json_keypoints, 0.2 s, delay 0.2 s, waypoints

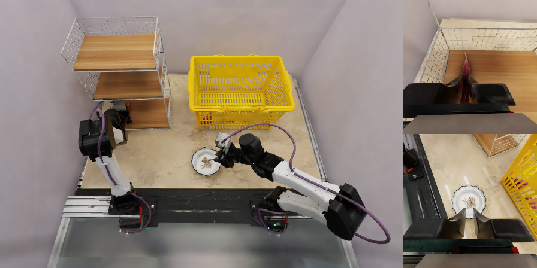R 185 -55 126, 33 80 -49, 92 -38 0, 21. L 478 408 32, 95 7 -30, 8 -100 1, 12. Camera -162 17 957, 48 -1 -88, 0 -100 1
{"right": {"points": [144.7, -151.4, 184.8, 165.4, -46.9, 125.8, 203.7, -62.8, 125.7]}, "left": {"points": [363.6, 399.1, 67.8, 479.0, 391.8, 31.7, 476.4, 424.1, 31.6]}}

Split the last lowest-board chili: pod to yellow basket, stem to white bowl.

{"right": {"points": [158.5, -156.1, 200.3, 171.4, -50.6, 140.7, 211.3, -64.0, 140.6]}, "left": {"points": [353.5, 397.0, 84.0, 468.7, 391.0, 47.6, 466.3, 421.2, 47.4]}}
